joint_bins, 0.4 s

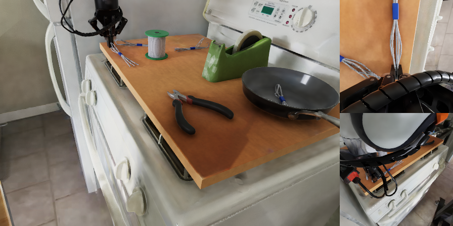R joints 28 22 7 -97 -3 119 135, 539 375 80, -1 0 -100, -99 15 1, 7. Camera 175 -368 336, 55 62 -56, 77 -64 5

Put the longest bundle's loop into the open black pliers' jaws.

128 128 128 128 128 128 128 1
